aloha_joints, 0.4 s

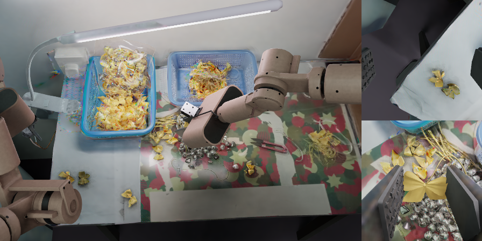R joints 4 94 -30 -69 97 32 15, 488 -1 125, 27 46 -85, 87 -50 1, 34. L joints -127 -107 84 -105 24 137 -29, 433 409 131, 4 -2 -100, 66 -75 4, 82. Camera 59 12 958, 47 0 -88, -1 -100 0
[-2.225, -1.873, 1.471, -1.825, 0.425, 2.391, -0.499, 1.00, 0.077, 1.644, -0.526, -1.211, 1.692, 0.558, 0.257, 0.41]

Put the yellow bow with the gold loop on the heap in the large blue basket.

[-2.225, -1.873, 1.471, -1.825, 0.425, 2.391, -0.499, 1.00, -0.095, 1.809, -0.454, -0.915, 1.624, 0.404, 0.193, 0.35]
